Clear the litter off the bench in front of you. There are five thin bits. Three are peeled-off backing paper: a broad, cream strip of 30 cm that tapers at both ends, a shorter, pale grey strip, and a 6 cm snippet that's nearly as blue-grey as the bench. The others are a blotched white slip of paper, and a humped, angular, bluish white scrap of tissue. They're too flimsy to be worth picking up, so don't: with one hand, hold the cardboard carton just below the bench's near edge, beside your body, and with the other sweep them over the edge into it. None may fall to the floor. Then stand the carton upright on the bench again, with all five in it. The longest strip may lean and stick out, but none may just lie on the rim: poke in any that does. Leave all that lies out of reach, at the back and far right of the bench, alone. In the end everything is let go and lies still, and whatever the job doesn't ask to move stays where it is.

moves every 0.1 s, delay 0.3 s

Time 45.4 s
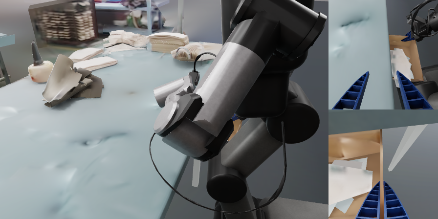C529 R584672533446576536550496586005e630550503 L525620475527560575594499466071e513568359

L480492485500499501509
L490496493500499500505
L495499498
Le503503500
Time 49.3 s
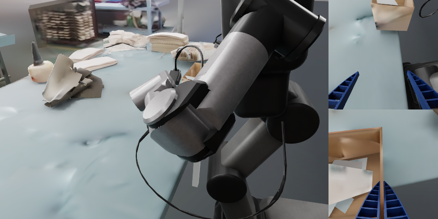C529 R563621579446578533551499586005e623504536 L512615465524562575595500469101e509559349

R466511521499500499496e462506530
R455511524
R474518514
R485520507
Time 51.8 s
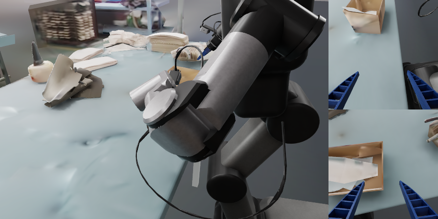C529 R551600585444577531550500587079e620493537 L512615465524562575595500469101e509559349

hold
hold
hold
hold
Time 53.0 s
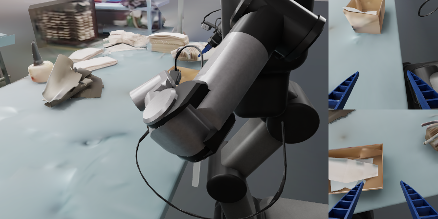C529 R552599585444577532550500587080e623492534 L512615465524562575595500469101e509559349

hold
hold
hold
hold
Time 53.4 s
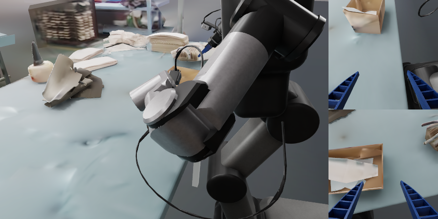C529 R552599585444577532550500587080e623492534 L512615465524562575595500469101e509559349

done
